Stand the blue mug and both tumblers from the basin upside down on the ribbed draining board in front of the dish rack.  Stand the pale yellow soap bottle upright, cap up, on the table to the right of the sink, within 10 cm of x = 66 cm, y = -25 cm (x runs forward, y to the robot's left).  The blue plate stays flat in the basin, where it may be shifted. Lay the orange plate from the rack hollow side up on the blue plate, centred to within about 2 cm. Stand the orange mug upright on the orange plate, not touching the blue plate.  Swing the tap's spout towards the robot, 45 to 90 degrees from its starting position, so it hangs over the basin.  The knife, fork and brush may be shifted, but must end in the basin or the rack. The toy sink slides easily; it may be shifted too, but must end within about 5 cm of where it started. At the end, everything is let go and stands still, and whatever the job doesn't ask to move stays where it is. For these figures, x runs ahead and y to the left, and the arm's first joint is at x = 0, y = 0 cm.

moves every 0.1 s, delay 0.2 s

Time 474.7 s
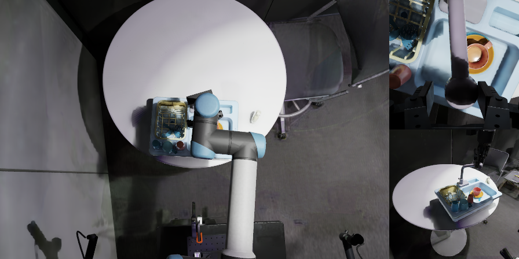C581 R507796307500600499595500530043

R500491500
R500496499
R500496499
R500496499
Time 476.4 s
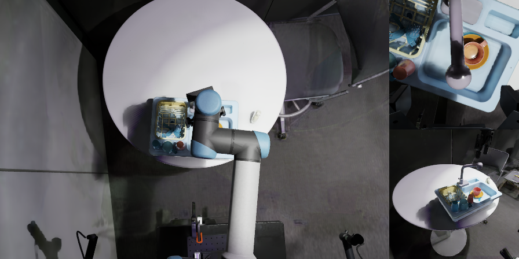C581 R507785307500600500595500532085

R501487501500499500500
R500493501
R500498501
hold
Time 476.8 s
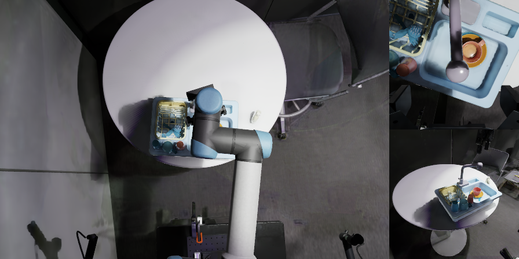C581 R507779307500600500595500532085

hold
hold
hold
hold
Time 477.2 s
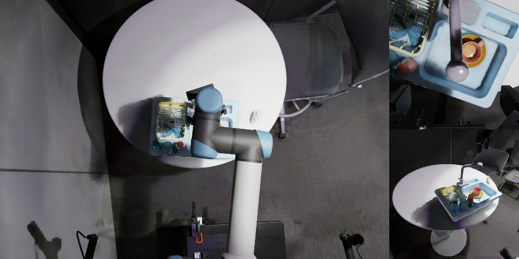C581 R507779307500600500595500532085

hold
hold
hold
hold
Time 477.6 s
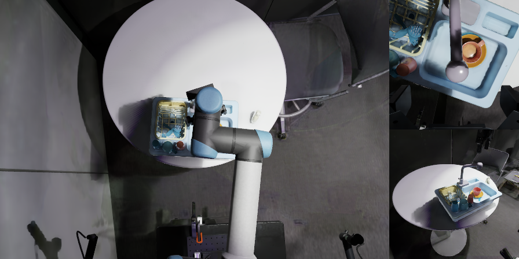C581 R507779307500600500595500532085

hold
hold
hold
hold
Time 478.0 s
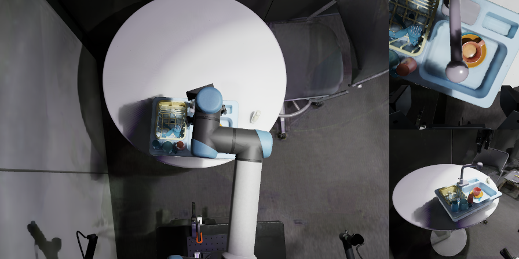C581 R507779307500600500595500532085

done
